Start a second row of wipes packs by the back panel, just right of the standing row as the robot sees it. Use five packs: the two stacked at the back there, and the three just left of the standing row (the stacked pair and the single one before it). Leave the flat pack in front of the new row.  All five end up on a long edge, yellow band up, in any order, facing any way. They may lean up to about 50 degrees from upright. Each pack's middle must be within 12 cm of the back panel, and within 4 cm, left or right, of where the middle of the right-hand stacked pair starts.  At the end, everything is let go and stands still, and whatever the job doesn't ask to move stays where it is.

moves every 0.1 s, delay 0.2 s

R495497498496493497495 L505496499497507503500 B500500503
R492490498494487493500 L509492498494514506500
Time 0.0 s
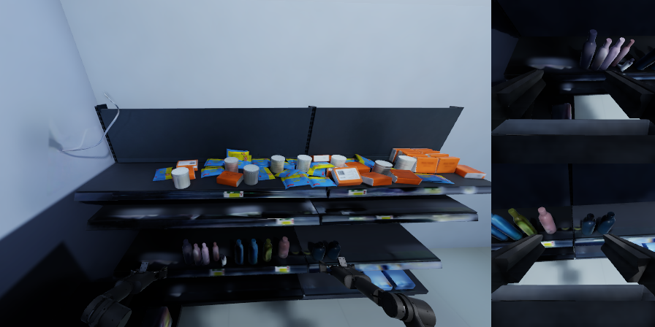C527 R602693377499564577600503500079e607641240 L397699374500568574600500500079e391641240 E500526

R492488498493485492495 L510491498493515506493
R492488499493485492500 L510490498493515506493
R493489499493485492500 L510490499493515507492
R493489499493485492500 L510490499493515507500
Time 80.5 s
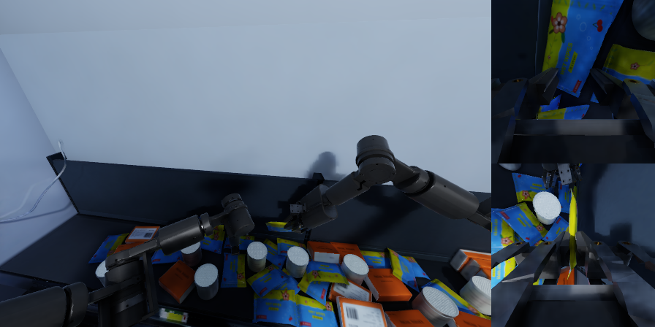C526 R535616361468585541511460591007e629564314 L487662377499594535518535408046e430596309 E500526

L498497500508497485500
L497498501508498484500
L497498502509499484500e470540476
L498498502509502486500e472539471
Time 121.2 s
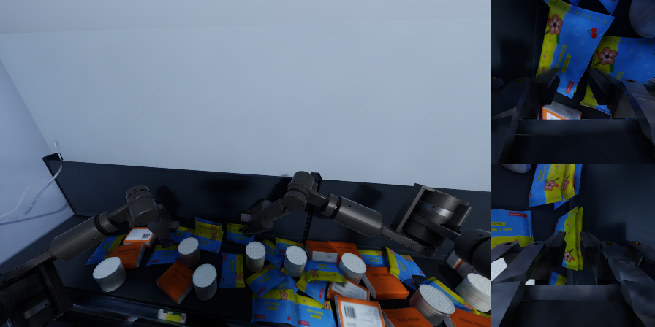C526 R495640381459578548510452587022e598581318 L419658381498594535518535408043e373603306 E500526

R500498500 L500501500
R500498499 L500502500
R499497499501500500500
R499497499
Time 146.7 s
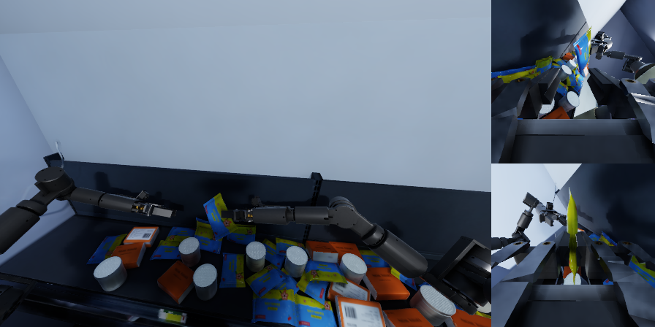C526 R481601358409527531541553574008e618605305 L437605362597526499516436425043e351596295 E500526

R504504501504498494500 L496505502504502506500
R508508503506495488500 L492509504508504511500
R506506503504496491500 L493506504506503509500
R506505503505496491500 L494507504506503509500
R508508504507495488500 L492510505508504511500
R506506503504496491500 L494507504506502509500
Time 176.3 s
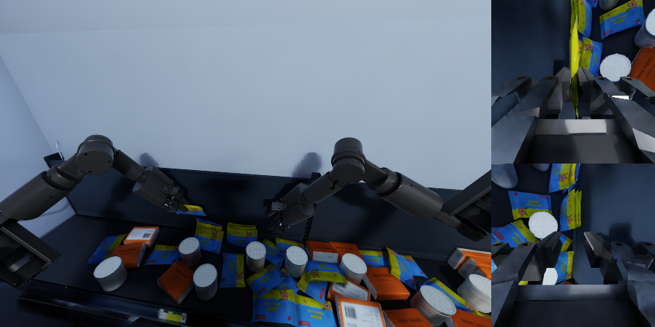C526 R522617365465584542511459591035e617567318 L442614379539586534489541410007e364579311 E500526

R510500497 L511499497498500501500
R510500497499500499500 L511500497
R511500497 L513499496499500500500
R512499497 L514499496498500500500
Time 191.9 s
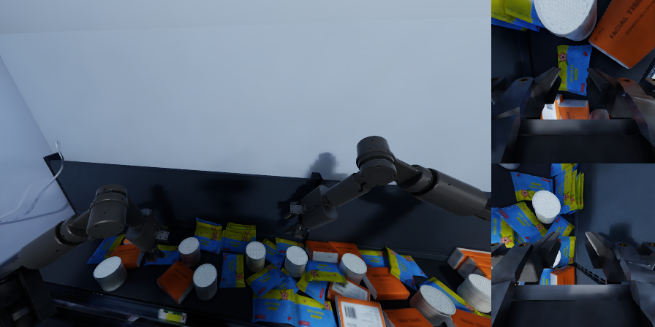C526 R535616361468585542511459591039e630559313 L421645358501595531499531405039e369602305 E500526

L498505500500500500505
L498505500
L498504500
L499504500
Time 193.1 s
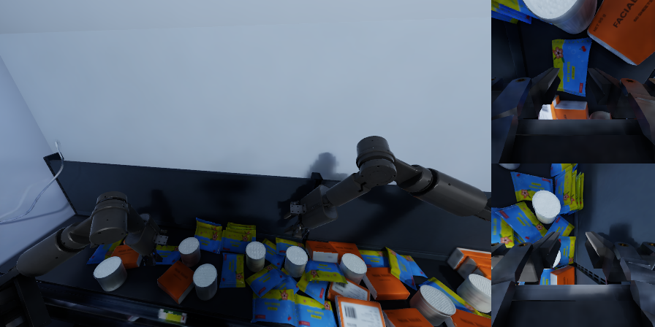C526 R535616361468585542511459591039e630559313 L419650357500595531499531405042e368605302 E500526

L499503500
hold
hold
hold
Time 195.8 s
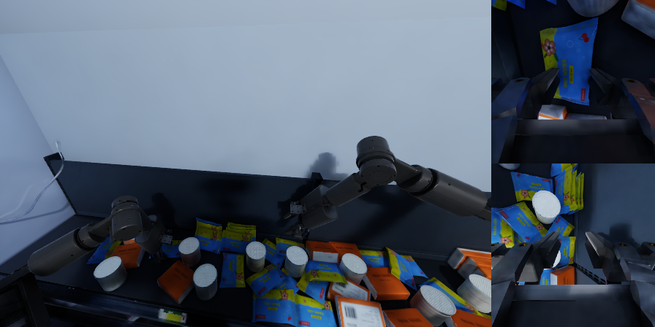C526 R535616361468585542511459591039e630559313 L418661368501595531495531405043e367606301 E500526

L502500511
L501500511500501499500
L501500507
L501500506500501500500
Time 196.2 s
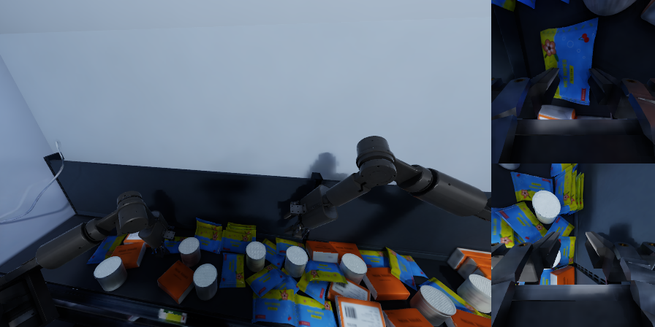C526 R535616361468585542511459591039e630559313 L418661373501595531494531405043e369605303 E500526

L501500507
L501500507
L501500506500501500500
L501500506
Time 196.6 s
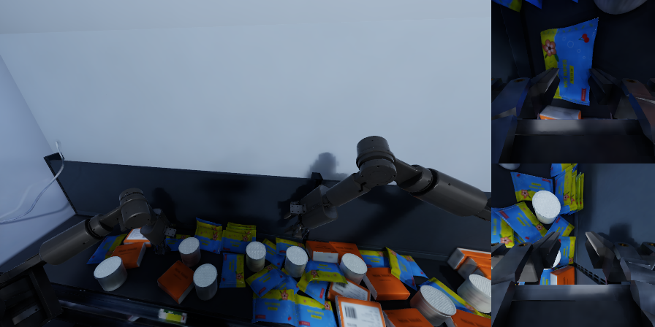C526 R535616361468585542511459591039e630559313 L418661376502595531493531405043e369604304 E500526

L501500506500501500500
L501500505
L501500505
L501501505500501500500
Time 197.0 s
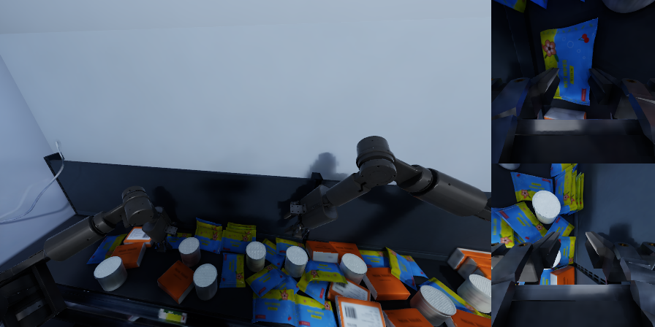C526 R535616361468585542511459591039e630559313 L419661378502595530491530405043e370603305 E500526

L501500504
L501500503
L501500504500501500500
L500500504
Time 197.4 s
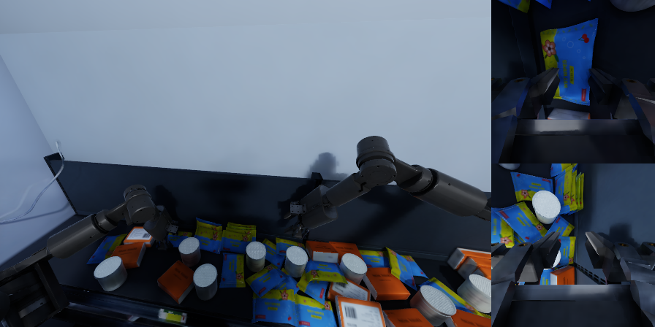C526 R535616361468585542511459591039e630559313 L419661380502595530491531405043e371602306 E500526

L500501503
L501501503500501500500
L501500504
L500500504
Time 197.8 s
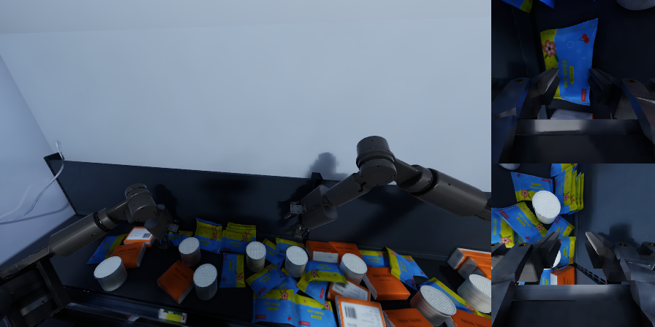C526 R535616361468585542511459591039e630559313 L419661381503595530489530405043e372601306 E500526

L500500504500501500500
L501500504
L501500502
hold
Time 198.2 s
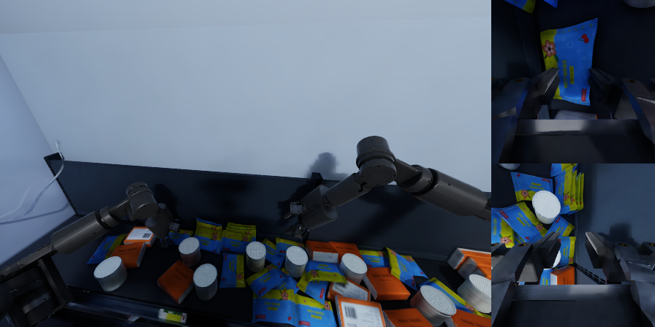C526 R535616361468585542511459591039e630559313 L419661383503595530488530405043e372601307 E500526

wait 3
L499501498501497499500
L498501496501493498500
L497501495500491499500
L496501495500491499500
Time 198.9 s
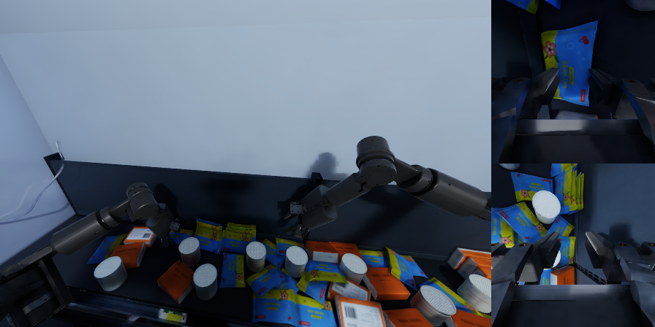C526 R535616361468585542511459591039e630559313 L420661382503595531493531405043e372602306 E500526

L497501495501492498500
L497501495501492499500
L497502497501490499500
L497503500502488498500
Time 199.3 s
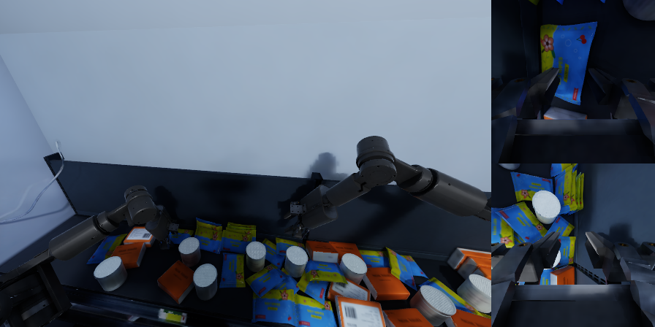C526 R535616361468585542511459591039e630559313 L418661381501595532505532405043e372604305 E500526

L498502502502493499500
L500501503
L500501503
L501500503
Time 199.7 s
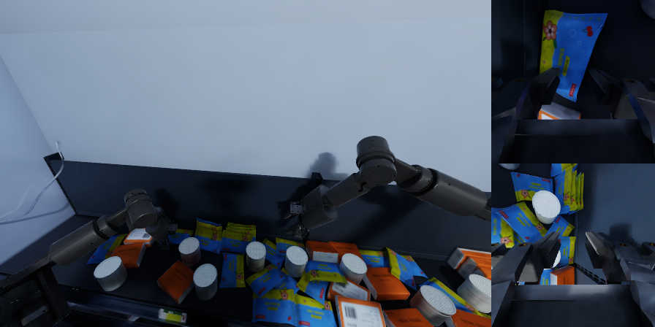C526 R535616361468585542511459591039e630559313 L417662381498594535517534408043e373606304 E500526

L500500504
L500500504
L500501503
L500501503
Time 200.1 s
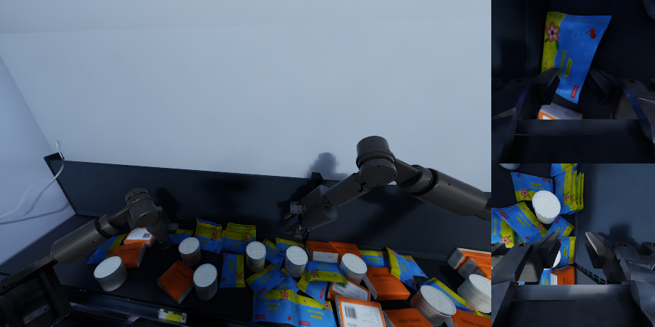C526 R535616361468585542511459591039e630559313 L417662382498594534517534408044e373606304 E500526

L500500503
L500500503
L500501503
L500501503
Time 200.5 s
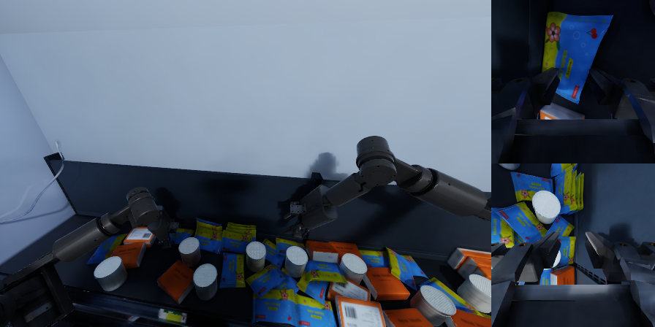C526 R535616361468585542511459591039e630559313 L417662383498594534517534408044e374605305 E500526

L500500503
L500500504
L501500503
hold
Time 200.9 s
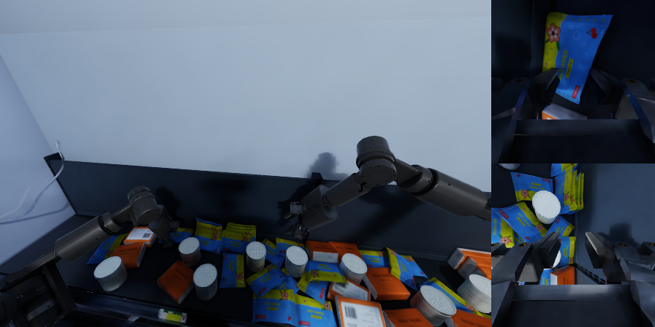C526 R535616361468585542511459591039e630559313 L417662384498594534517534408044e374605305 E500526

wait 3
L500501501
L499501502
L499500503
L500500503
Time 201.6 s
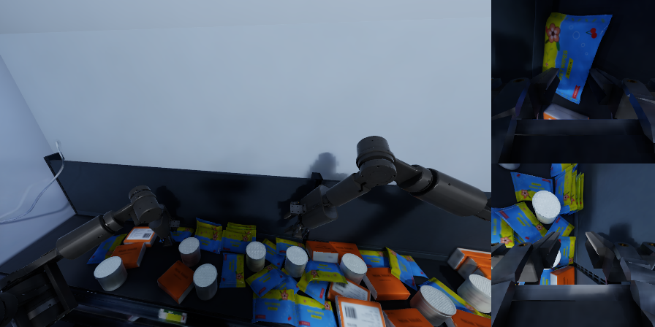C526 R535616361468585542511459591039e630559313 L417662385498594534517534408044e375604306 E500526

L500500503
L500500503
L500500503
L500501503
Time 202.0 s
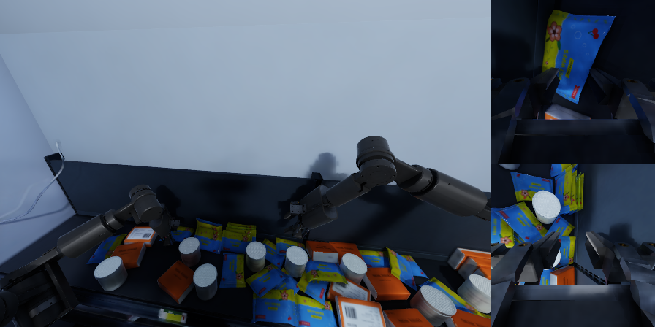C526 R535616361468585542511459591039e630559313 L417662386498594534517534408044e375604306 E500526

L499498502503497495500
L499495501506495490500
L499496500508496487500
L498497500509497485500
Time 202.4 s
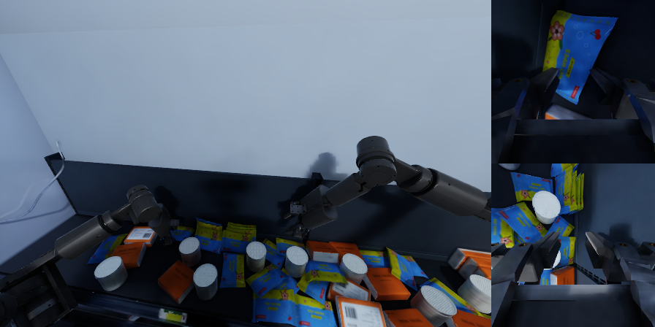C526 R535616361468585542511459591039e630559313 L417661387504592538522536409045e371607302 E500526

L498497500508498484500
L498497500508499484500
L499497501509502486500
L499498501509505487500
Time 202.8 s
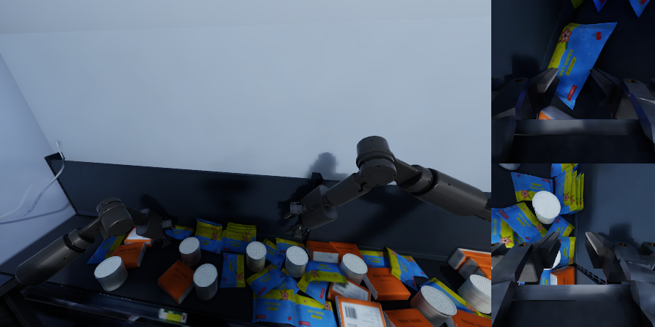C526 R535616361468585542511459591039e630559313 L417660387521585548532541415045e362613291 E500526

L500498501509509491500
L501498501508513495500
L502497502508515498500e480488492
L503497501508515499500
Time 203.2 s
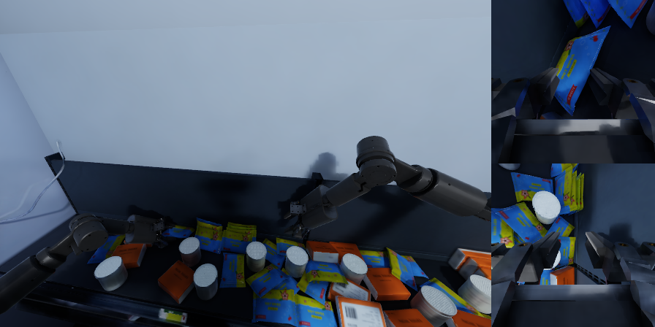C526 R535616361468585542511459591039e630559313 L417658388540573556529547417045e354617279 E500526

L502497501508515500500
L502497500507514500500
L502497499508514500500
L502497499509514499500
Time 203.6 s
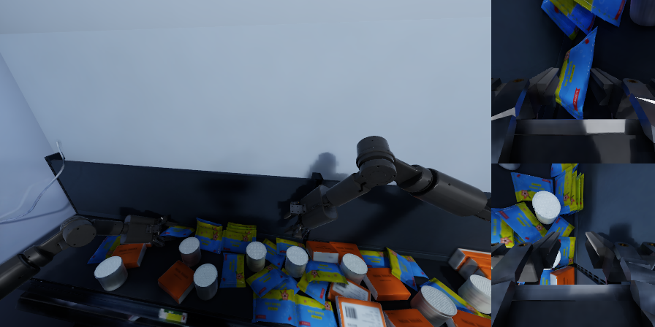C526 R535616361468585542511459591039e630559313 L419656388554566553509558419045e347613277 E500526

L503496499510512499500
L503496498512511500500
L501499499507506500500
hold
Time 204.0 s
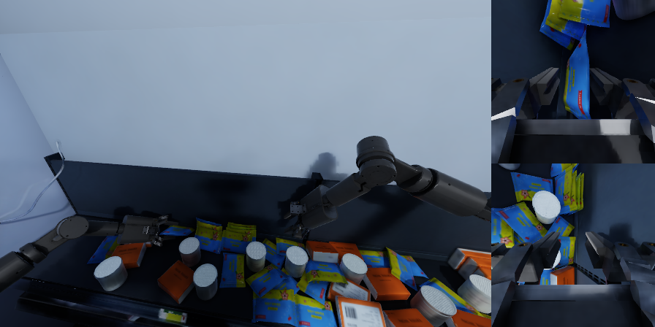C526 R535616361468585542511459591039e630559313 L420654388565556551491573432045e345611277 E500526

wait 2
L500500501
L501500503
L501500503
L500499503
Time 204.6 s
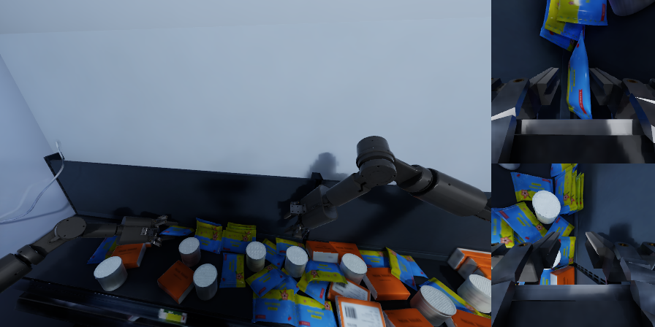C526 R535616361468585542511459591039e630559313 L419654388566556551491573432044e345611276 E500526

L500500502
hold
hold
hold
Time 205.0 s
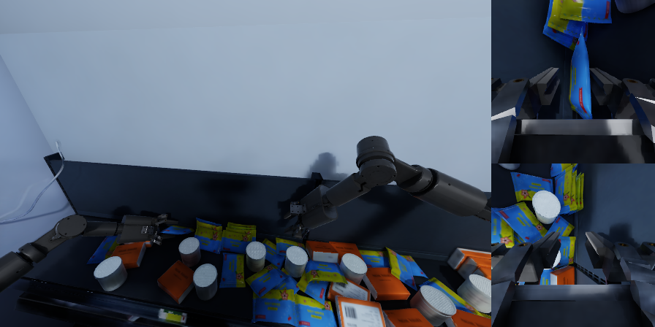C526 R535616361468585542511459591039e630559313 L419654389566556551491573432044e346611277 E500526

L500499502498498503500
L501499503496495505500
L500499504497495507500
L500499504497495507500
L500498504496495507500
